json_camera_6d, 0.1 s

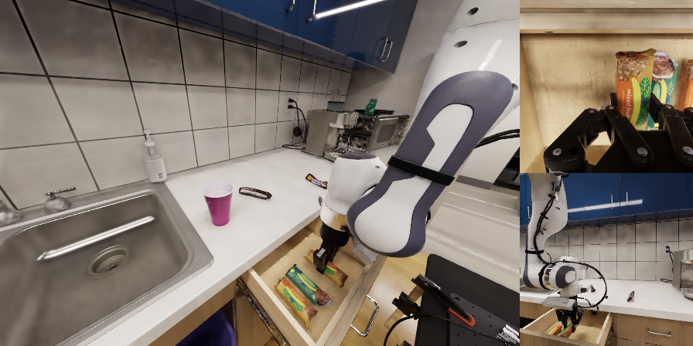R 193 274 489, -4 91 41, -76 24 -61, 42. Camera 553, 3 -91 -42
{"arm": {"position": [0.193, 0.274, 0.489], "rotation": [0.654, 0.335, -0.679, -0.756, 0.243, -0.608], "gripper": 0.042}}

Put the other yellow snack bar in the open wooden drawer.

{"arm": {"position": [0.186, 0.294, 0.508], "rotation": [0.648, 0.336, -0.683, -0.761, 0.256, -0.596], "gripper": 0.001}}
